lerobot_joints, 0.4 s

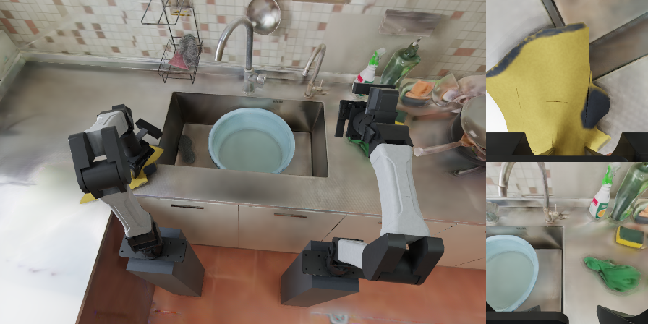R joints -1 71 72 -41 1 -1, 336 -286 236, 76 -2 -65, -1 -100 2, 73. L joints 21 101 63 -54 -1 48, 237 407 32, -3 1 -100, -46 -89 1, 31. Camera -189 -5 933, 49 3 -87, 9 -100 1
{"right_j1.pos": -0.7, "right_j2.pos": 71.2, "right_j3.pos": 71.5, "right_j4.pos": -41.0, "right_j5.pos": 0.9, "right_j6.pos": -0.9, "right_grip.pos": 98, "left_j1.pos": 20.7, "left_j2.pos": 100.9, "left_j3.pos": 63.5, "left_j4.pos": -53.8, "left_j5.pos": -0.8, "left_j6.pos": 48.3, "left_grip.pos": 42}

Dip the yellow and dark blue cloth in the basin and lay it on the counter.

{"right_j1.pos": -0.7, "right_j2.pos": 71.2, "right_j3.pos": 71.5, "right_j4.pos": -41.0, "right_j5.pos": 0.9, "right_j6.pos": -0.9, "right_grip.pos": 98, "left_j1.pos": 20.2, "left_j2.pos": 99.8, "left_j3.pos": 64.7, "left_j4.pos": -55.3, "left_j5.pos": -0.1, "left_j6.pos": 47.2, "left_grip.pos": 0}
